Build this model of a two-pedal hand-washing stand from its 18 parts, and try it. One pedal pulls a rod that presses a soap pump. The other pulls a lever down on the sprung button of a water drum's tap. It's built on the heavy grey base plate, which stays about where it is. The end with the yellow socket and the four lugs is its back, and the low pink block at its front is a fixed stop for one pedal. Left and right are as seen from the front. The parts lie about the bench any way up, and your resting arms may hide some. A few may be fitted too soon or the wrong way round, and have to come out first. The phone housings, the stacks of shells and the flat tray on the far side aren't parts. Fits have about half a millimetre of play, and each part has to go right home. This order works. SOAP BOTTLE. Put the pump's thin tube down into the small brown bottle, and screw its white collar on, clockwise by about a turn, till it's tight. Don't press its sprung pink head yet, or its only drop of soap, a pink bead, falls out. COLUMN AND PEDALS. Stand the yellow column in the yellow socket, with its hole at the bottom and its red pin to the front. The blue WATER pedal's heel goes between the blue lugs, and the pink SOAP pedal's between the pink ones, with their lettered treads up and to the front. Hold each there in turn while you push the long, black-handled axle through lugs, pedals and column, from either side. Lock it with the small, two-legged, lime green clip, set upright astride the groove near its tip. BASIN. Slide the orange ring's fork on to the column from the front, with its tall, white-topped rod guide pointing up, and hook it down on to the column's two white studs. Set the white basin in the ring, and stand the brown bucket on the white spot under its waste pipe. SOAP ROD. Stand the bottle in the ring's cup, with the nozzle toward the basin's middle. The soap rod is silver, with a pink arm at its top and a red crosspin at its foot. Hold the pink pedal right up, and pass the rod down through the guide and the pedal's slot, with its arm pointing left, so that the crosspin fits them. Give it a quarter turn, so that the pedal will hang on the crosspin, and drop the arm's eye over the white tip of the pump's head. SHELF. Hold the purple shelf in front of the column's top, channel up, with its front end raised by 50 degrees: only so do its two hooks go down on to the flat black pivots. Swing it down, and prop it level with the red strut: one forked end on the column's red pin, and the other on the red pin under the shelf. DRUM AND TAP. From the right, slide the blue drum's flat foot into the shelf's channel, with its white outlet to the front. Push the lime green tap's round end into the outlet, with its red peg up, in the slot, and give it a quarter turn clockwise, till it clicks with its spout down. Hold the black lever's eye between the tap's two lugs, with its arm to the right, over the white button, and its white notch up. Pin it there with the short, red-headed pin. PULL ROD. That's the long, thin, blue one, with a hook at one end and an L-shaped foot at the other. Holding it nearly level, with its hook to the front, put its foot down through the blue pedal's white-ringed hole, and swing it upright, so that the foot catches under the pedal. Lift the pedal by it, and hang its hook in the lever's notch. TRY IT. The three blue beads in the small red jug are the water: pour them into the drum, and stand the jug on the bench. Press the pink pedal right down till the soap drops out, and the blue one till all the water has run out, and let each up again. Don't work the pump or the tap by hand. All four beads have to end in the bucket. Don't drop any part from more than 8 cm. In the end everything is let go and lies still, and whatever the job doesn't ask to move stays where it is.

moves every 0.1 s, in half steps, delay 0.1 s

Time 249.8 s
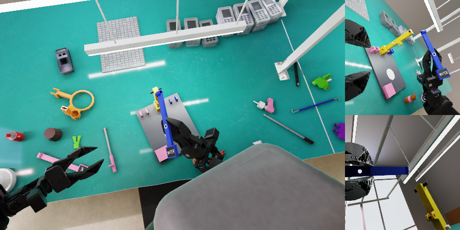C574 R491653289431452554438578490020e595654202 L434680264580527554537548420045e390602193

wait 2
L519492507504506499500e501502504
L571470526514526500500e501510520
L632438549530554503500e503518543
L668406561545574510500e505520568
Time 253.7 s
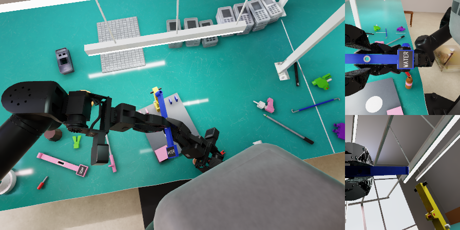C574 R491654289431452554439578490020e595654202 L493655282579561495439578489034e396604226

L509504497
L505502497498502500466
L502502498498502500466
L502500500500500500476
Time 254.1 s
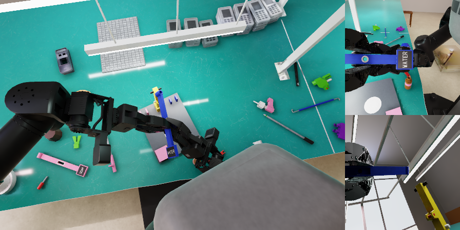C574 R491654289431452554439578490020e595654202 L494656282579561494439578489022e396605226

L500500500500500500481
L500500500500500500481
L500500500500500500481
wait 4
R500500500500500500516
R500500500500500500516
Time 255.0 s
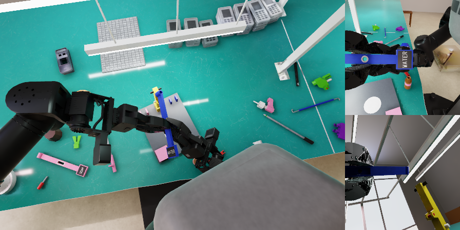C574 R491654289431452554439578490020e595654202 L495656282579561494439578489020e396605226

R500500500500500500514
R500500500500500500506e510500510
Re510500510
hold
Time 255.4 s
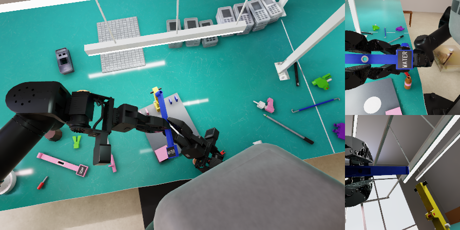C574 R491654289431453554439578490034e596654203 L495656282579561494439578489020e396605226

hold
hold
R520516487e515494494
R558540457e540480482
R564554446e546476478
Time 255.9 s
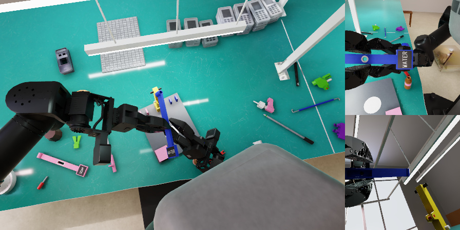C574 R494654287432451554437577491034e597653202 L495656282579561494439578489020e396605226

R536540470e527486486
R508512491
hold
hold
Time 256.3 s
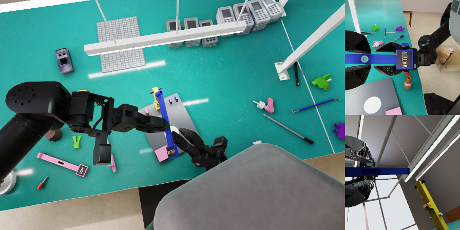C574 R501660282431452554438578490034e602650200 L495656282579561494439578489020e396605226

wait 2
R510502502507498493500e513498508
R535504510529490475500e540492529
R565506525555480455500e571482557
R591512546567478439500e590470576
R602518558569478431500e592458579
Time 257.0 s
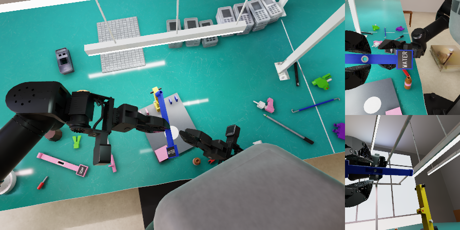C574 R509663283415459534459591506034e612648207 L495656282579561494439578489020e396605226

R595516559558480437500e575456570
R567506548537488460500e547468547
R528498525517496485500e519486520
R506498503
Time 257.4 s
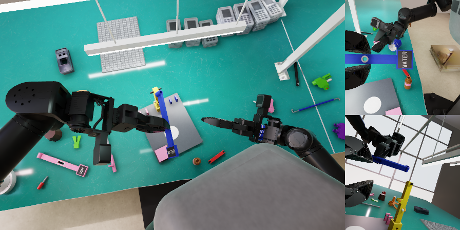C574 R525666293402485514491593535034e625641219 L495656282579561494439578489020e396605226

hold
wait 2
R515512505503496494500e510492514
R560546518512486478500e530472550
R622574547520476457500e550446586
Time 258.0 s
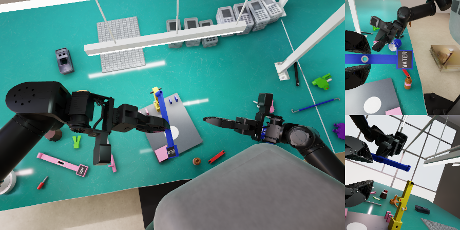C574 R528668293401489510493592538034e627638222 L495656282579561494439578489020e396605226

R674568575521476447500e558422601
R684536585519484450500e552416588
R633512562512492466500e531438554
R556502528504498487500e512474524
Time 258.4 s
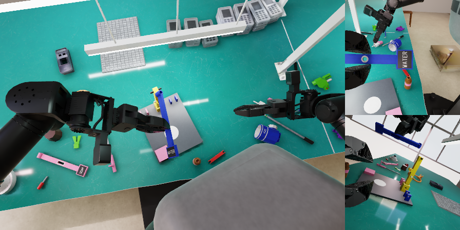C574 R560679305402521495516585550034e637625238 L495656282579561494439578489020e396605226

R511502506
hold
hold
hold
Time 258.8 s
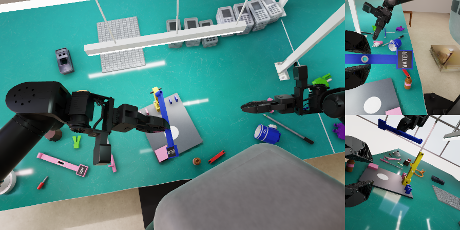C574 R564680307403525495519584551034e638623240 L495656282579561494439578489020e397605227

hold
L509512508499498504490e505506509
L531540520496496513490e520522528
L557572524490496521490e538540551
L572582517486496524490e551548559
L566576507486498524490e552546554
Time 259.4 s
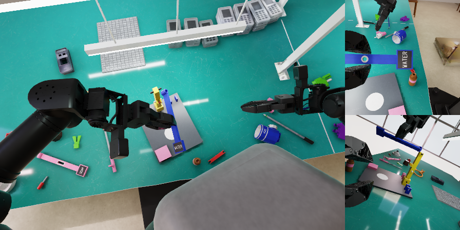C574 R564680307403525495519584551034e638623240 L501666287571570495430570484020e401610232

L549548498491500517490e539532535
L523520496495500505490e516514513
L507504497
hold
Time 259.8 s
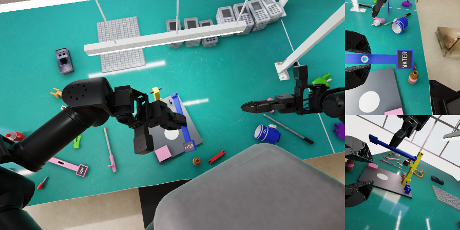C574 R564680307403525495519584551034e638623240 L509674287564576491424562480020e407615239

hold
hold
L503512507499498506490e507504507
L506544525495494517490e528514525
L510580546490488533490e555526548
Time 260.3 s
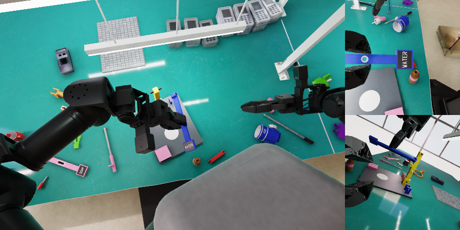C574 R564680307403525495519584551034e638623240 L509677289562578491422559478020e409616241

L515600553488484547490e581532563
L519600544485484554490e600534568
L520586528483484554490e609528563
L518564515483486550490e605520553
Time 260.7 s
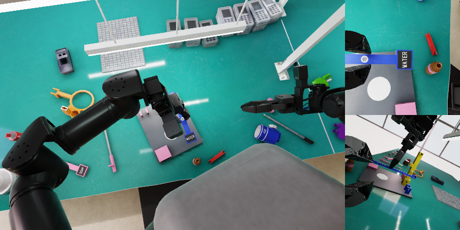C574 R564680307403525495519584551034e638623240 L510696298532594488411526463020e424622252

L516540503485490540490e589512538
L512520500492494525490e557506522
L506508501498498510490e523502508
hold
